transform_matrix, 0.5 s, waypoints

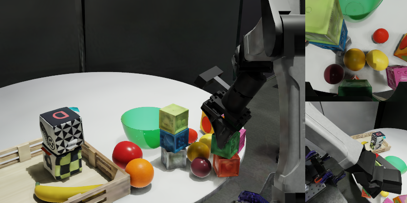R 235 -336 88, 48 -3 -88, -9 -100 -2, 49. Camera -28 484 570, 46 -79 -41, -86 -50 0
matrix: 0.872 -0.086 0.482 0.235 -0.084 -0.996 -0.025 -0.336 0.483 -0.019 -0.876 0.088; gripper: 0.049

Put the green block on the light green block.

matrix: 0.873 -0.084 0.480 0.238 -0.080 -0.996 -0.029 -0.342 0.481 -0.013 -0.877 0.166; gripper: 0.038
